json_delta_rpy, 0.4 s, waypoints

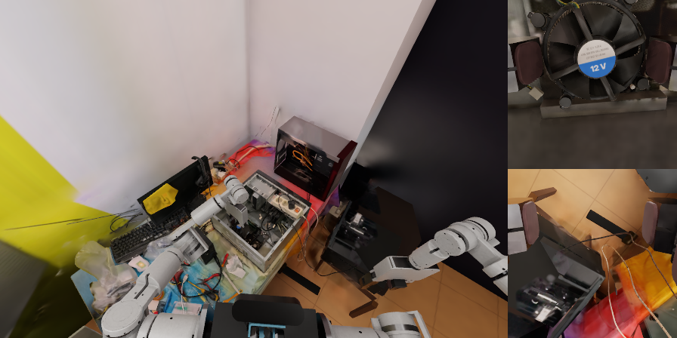R 230 -475 309, 1 0 -100, 1 100 0, 101. L 568 154 61, -4 -4 -100, -67 -74 5, 84. Camera -41 29 1313, 66 4 -75, 6 -100 0

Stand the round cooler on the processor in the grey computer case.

{"left": {"rotation": {"roll": 0.0, "pitch": -0.1, "yaw": -0.1}, "grip": 0.99}}
